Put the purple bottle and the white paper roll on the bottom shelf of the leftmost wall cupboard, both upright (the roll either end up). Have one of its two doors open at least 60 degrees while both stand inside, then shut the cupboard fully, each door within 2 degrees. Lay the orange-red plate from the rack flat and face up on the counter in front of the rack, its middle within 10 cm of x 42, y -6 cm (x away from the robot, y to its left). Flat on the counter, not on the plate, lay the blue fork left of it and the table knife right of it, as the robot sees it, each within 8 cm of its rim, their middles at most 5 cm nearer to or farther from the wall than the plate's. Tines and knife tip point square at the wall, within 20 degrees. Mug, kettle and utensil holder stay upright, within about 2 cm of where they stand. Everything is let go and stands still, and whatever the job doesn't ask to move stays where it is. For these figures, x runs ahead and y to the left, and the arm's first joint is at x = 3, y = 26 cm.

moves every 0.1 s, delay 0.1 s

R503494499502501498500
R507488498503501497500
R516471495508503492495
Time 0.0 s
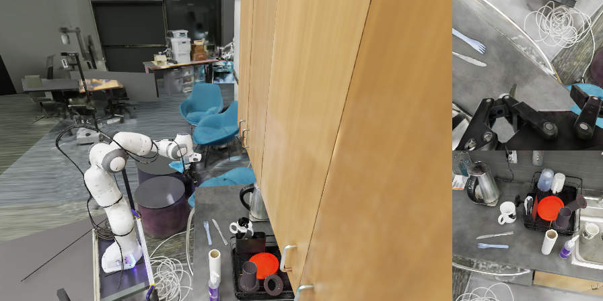C531 R440761572508599486433516573089e359659495

R524454491512504487495
R530439487516506483491
R531432483518506480495
R530430480518506479491
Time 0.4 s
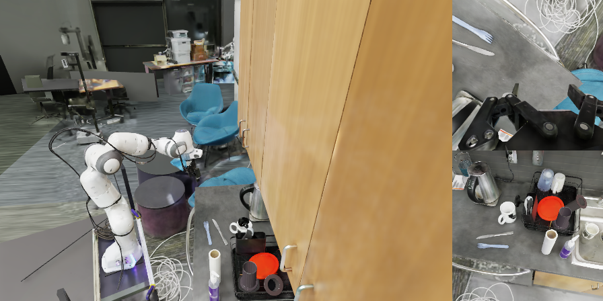C531 R448750571519598496438515577080e353659491

R529432479518506479495
R529434479518506480492
R531435479518506480500
R533436480517506480492
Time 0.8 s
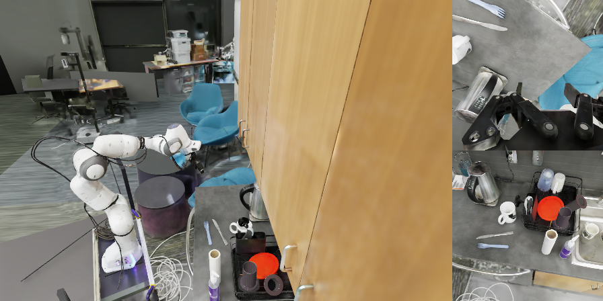C531 R458729567538592510446513583071e342660483

R534437481516506480500
R535437482515506480492
R536437482514506480500
R537437483513506480493
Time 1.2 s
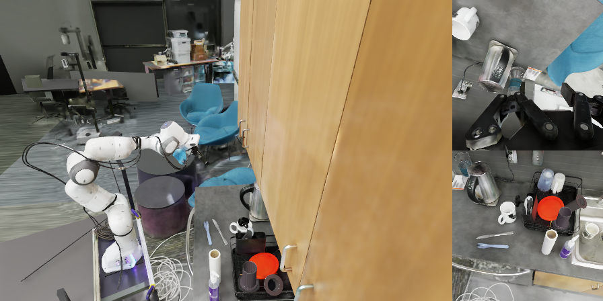C531 R468710562556580522454509588062e336662479

R539436483512506481500
R541435484511506481493
R543433485511506481500
R546432486511506481493
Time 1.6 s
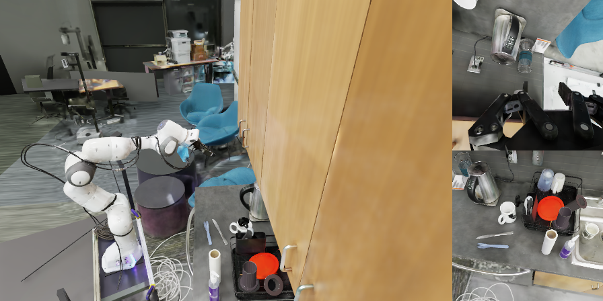C531 R479692557571564527460506591054e334663480

R548433488510506481500
R551434490510506482493
R553434491509505482500
R552436492509505483493
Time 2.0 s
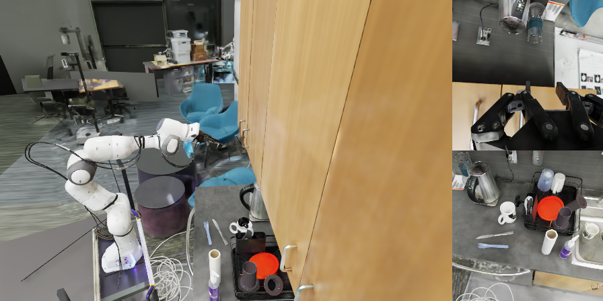C531 R490673552584547529466503594047e336662482

R551437493509505483500
R543449495507504486500
R534461498505503489500
R523475502503502493500
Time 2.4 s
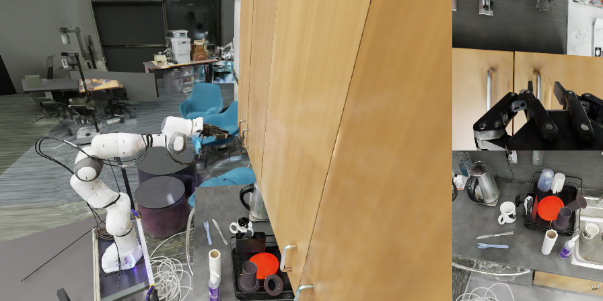C531 R501658549591532528470501596041e342660486

R514484503502501496500
R509489503
R506492503
R505493502
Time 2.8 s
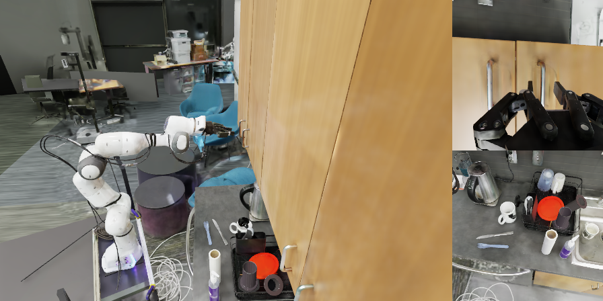C531 R505654548592528527472499596041e346659488

R505494502
R505495501
R504497501
R503498500
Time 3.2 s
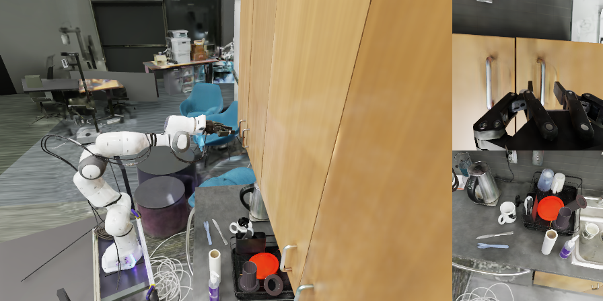C531 R506652549592527527472499596041e346659488

hold
hold
hold
hold
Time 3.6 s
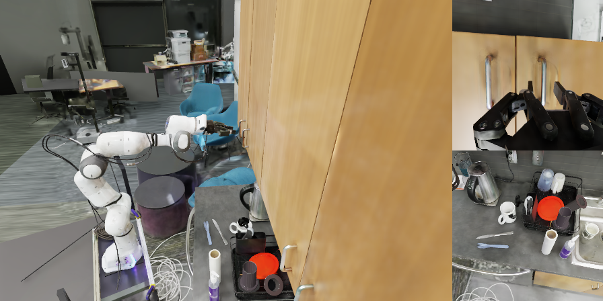C531 R507652549593526527472500596041e347659489

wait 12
R501501502
R504501503
R511502508
R519503511
R526504514
R531503514
R531502513
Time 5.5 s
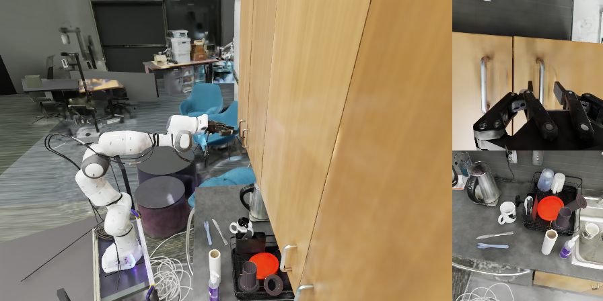C531 R508653551593526527472500596041e349659490

R529501511
R524500508
R519499507
R514497505501500499460
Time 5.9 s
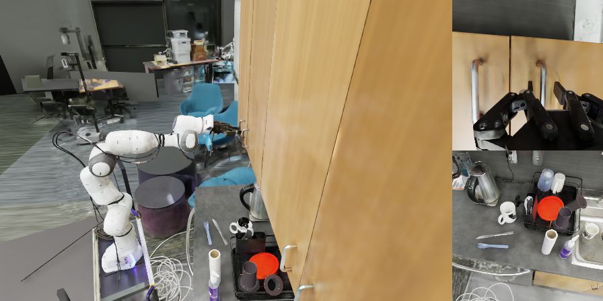C531 R514655553592527527472500596041e355659492

R510497504501500499460
R508497503501500499462
R507497502501500499472
R506498502501500500481
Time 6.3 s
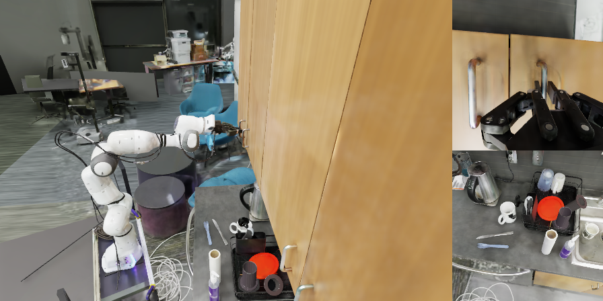C531 R516655554593527527472500596015e357659492

R507498502501500500489
R507498502501500500489
R507498502501500500489
R507498502
R507498502
R507498502
R507498502
R501498502
R496498502501502500490
R483498502501505500490
R470498502500508500490
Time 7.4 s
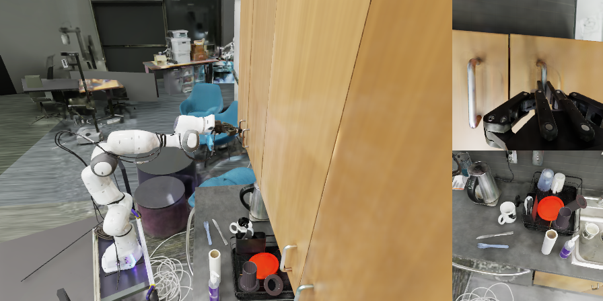C531 R516654554593526526473500596011e356659493

R457498504500510500490
R446498505500511500490
R440498508500511500490
R437498511500511500490
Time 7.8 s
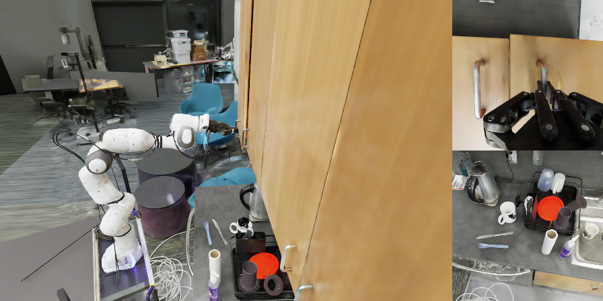C531 R510654554595526518481500598011e349660497

R437498515500511499490
R438498518499511499490
R440498521499510498490
R443497523500510498490
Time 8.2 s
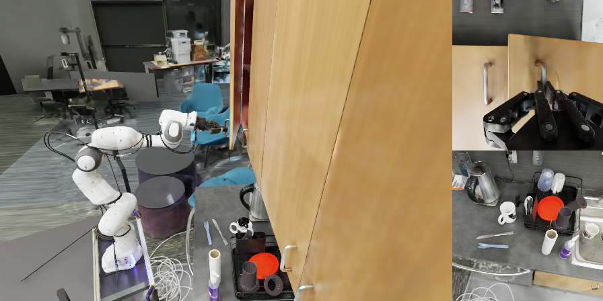C531 R495654557596527507493500600011e335663503

R445497526500509498490
R448497528500509498490
R450497531500509499490
R453497532500509499490
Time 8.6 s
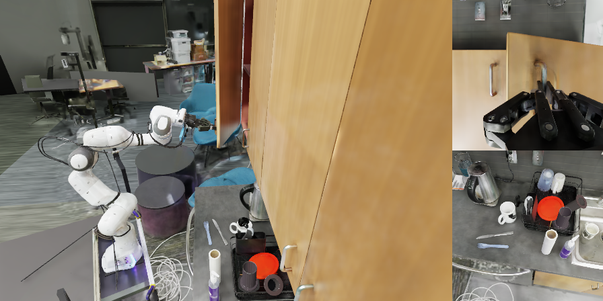C531 R482654562596527496504500600011e323669508

R456497534501509499490
R459497535501509500490
R462497537501509500490
R464498538501509501490
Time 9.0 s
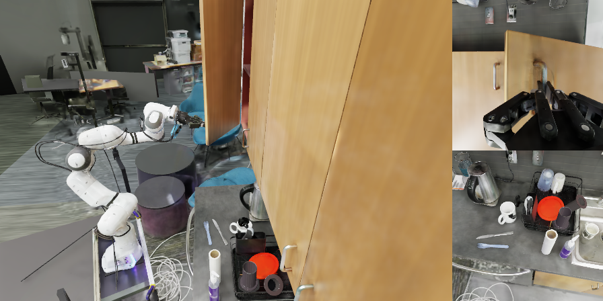C531 R469654570596525486515501599011e317674513

R466498540502509501490
R467498542502509501490
R470498544502509501490
R471498545502509502490
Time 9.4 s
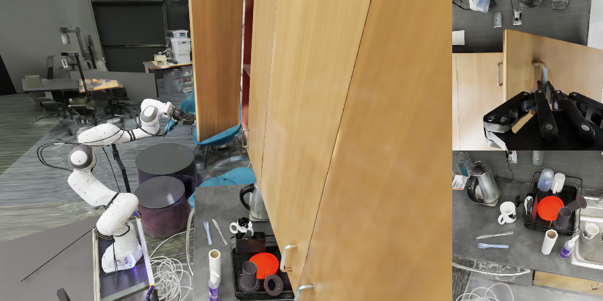C531 R461654578594524476524501597011e315678518

R474498547502509502490
R477498546502508502490
R484497538502505502490
R488498534502504503490
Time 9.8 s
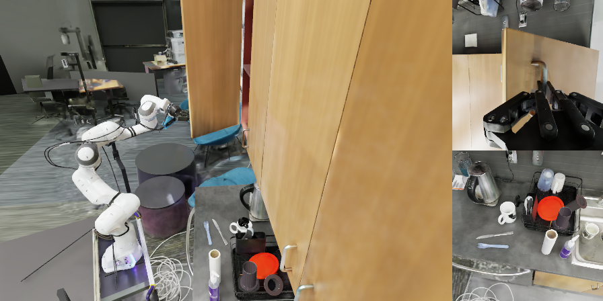C531 R452655591591523465536501593011e318681528

R491498530502503503490
R493498528502503503490
R494498526502502503490
R496498524502501502490
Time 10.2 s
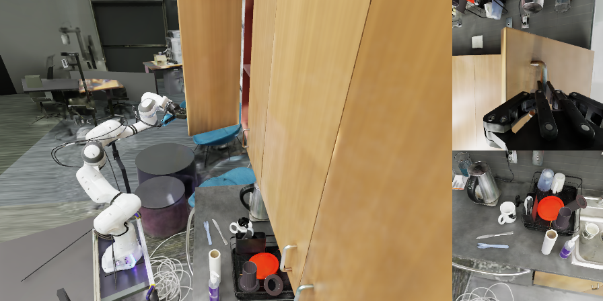C531 R449655597589523460541501591011e322683534

R497498522502501502490
R498498520
R498498520
R498498519502500502490
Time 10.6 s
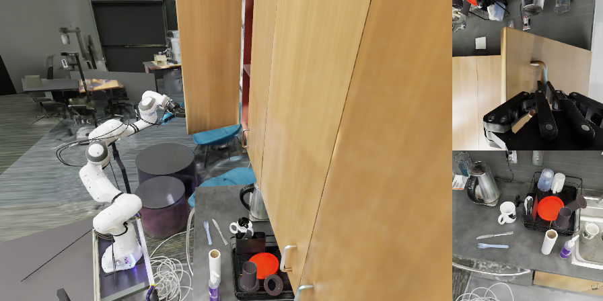C531 R447655601587524457544501590011e325684537

R499498518
R500498515
R501498512
R502498510
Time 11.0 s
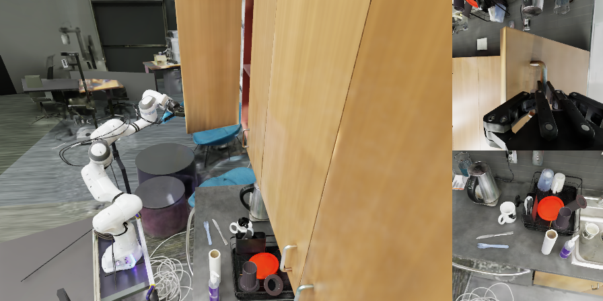C531 R447655603587524456545501589011e327685539

R503498509
R503498509
R503498508
R503498508
R503498508
R503498508501499501514
R503498508501499501514
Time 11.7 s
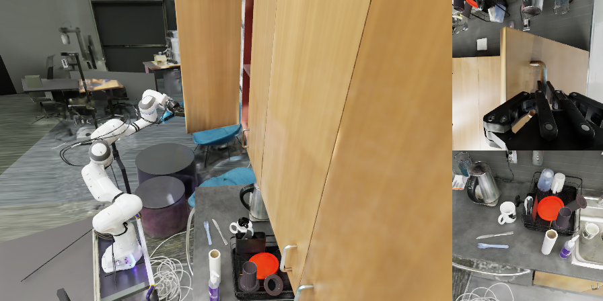C531 R446655604587524456545501589011e327685540

R503498508501499501514
R502498507501498502506
R499499506
R497499504
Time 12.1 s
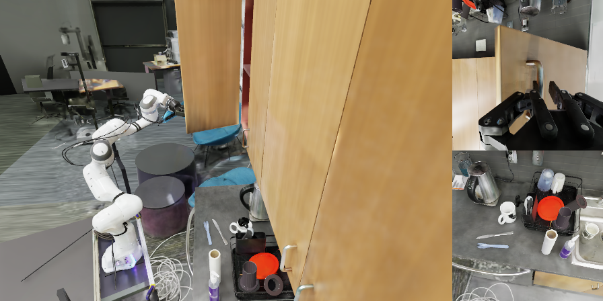C531 R448654605587525457545499589025e329685541

R497499502
hold
R499500498
R500500497
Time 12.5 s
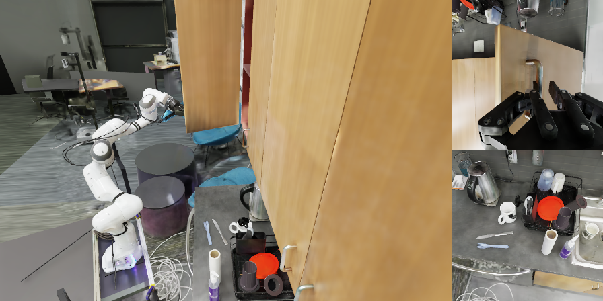C531 R447654606587526458543500590025e329686541

R500500497
R493501500
R486502503
R473506508
R460509511
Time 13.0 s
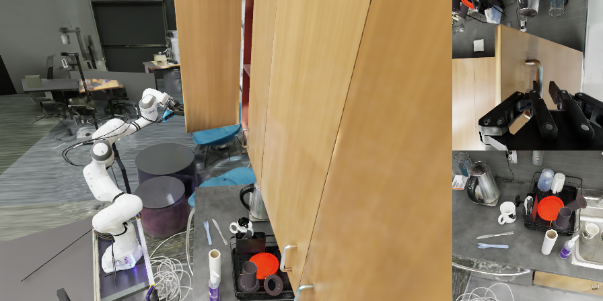C531 R446654607587526459543500590025e328686542

R456511511
R455517498500503501500
R459523485501504501500
R470522479502504501500
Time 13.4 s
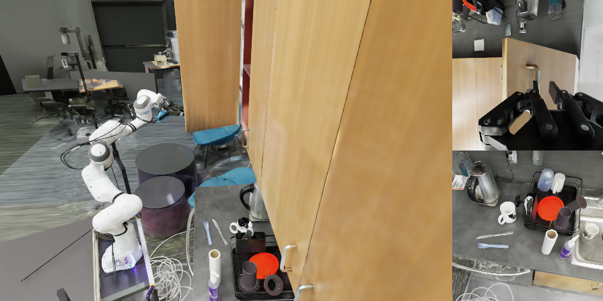C531 R436657611588525459542501591025e324689542

R478526467502504501500
R483529458502504501500
R486533451502504501500
R490527460502503500500
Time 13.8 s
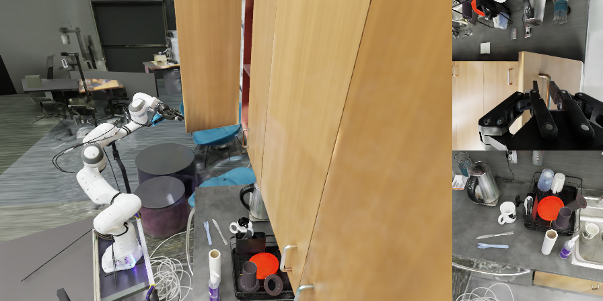C531 R429662605586526456545502589025e316690537

R492528461502502499500
R494529460501502498500
R495532456501503498500
R496526464500502498500
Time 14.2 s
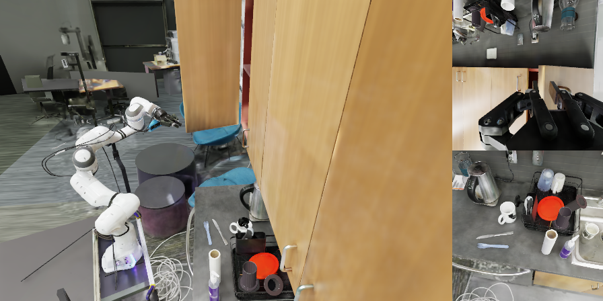C531 R426669595584528455547501588025e308691530

R498527463500503497500
R500528461500503497500
R502531456500504497500
R505533453499504498507
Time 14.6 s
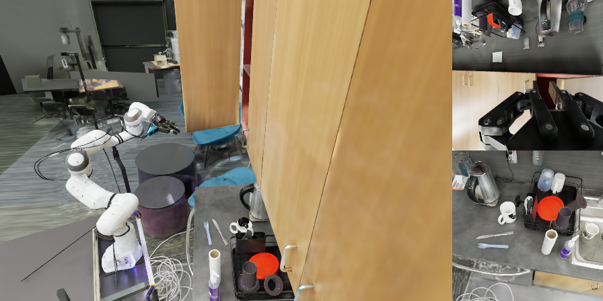C531 R424675586583529452550500587025e302693524

R506534452499504498507
R508535452499504498505
R512535452499505497500
R515535453499505497500
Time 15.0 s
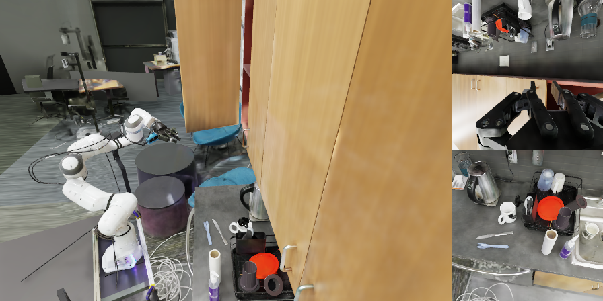C531 R426683574580531448554500584033e298695520

R517534454499506497500
R512526465499504497500
R512526465498504497508
R513526465498504497508
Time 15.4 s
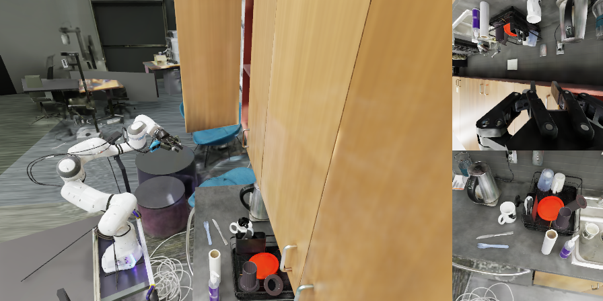C531 R430691563576531443560500580033e295697518

R515530460498504498506
R512525467498503498500
R512526466498503498505
R513528465498504498505
